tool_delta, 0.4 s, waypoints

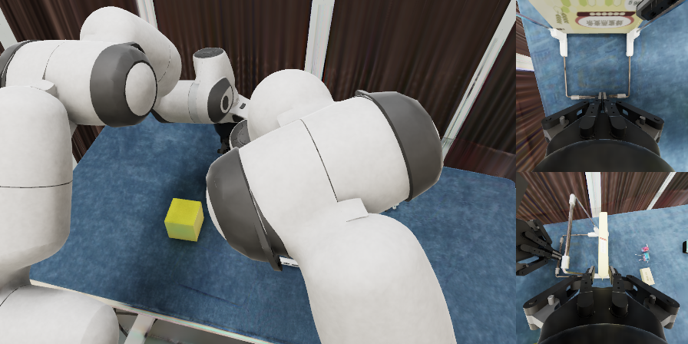R 45 790 684, 19 86 48, 91 3 -42, 30. L -60 846 796, 16 99 -6, -42 1 -91, 1. Camera 872, 0 75 66, 100 0 0

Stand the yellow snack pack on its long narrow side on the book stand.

R500503498499500500501 L498506515499500500499
